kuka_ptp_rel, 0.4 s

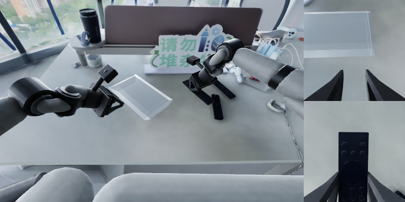R joints -47 33 -41 -87 56 68 -1, 595 -144 64, 34 20 -92, 53 -85 1, 38. L joints 44 87 67 -149 84 41 -17, 427 171 130, 52 -57 -64, -74 -67 0, 30. Torso joints 520. Base. Camera 62 59 506, 70 -1 -71, 1 -100 2

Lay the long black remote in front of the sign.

R: PTP_REL {A1 4.80, A2 -9.28, A3 9.67, A4 10.87, A5 8.00, A6 0.85, A7 19.35}
R: GRIP(0.0)
L: PTP_REL {A1 0.34, A2 0.14, A3 -0.35, A4 0.00, A5 -0.55, A6 -0.78, A7 0.00}
L: GRIP(30.3)
SET_torso({t1 2.1})
